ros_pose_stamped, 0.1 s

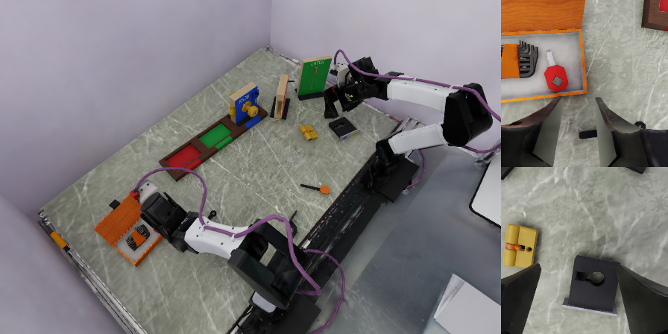R 254 -359 84, 64 -9 -76, -20 -98 -5, 90. L 379 325 82, 74 -9 -66, 0 -99 14, 38. Camera -47 446 939, 36 -41 -84, -75 -67 0
right_pose: {position: {x: 0.2542, y: -0.3594, z: 0.0840}, orientation: {x: 0.933, y: -0.103, z: 0.346, w: 0.010}}
right_gripper: {position: 0.0901}
left_pose: {position: {x: 0.3791, y: 0.3253, z: 0.0820}, orientation: {x: 0.911, y: 0.030, z: 0.406, w: 0.065}}
left_gripper: {position: 0.0381}

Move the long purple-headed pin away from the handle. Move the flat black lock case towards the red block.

right_pose: {position: {x: 0.2206, y: -0.3701, z: 0.0632}, orientation: {x: 0.933, y: -0.168, z: 0.315, w: 0.048}}
left_pose: {position: {x: 0.3560, y: 0.2872, z: 0.0935}, orientation: {x: 0.930, y: 0.049, z: 0.354, w: 0.086}}
left_gripper: {position: 0.0379}
